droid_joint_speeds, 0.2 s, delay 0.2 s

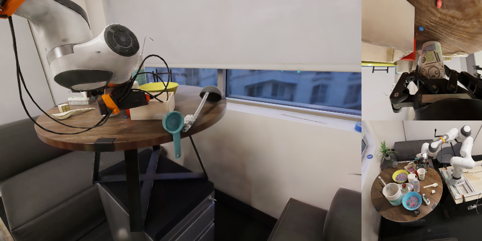R joints 57 -60 -78 -150 5 141 -88, 464 11 79, 34 82 -46, -93 38 -2, 79. Camera 95 -598 223, 73 57 -37, 60 -80 -6

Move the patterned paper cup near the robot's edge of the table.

[-0.04, -0.01, 0.10, 0.03, 0.02, -0.05, 0.07, 0.10]
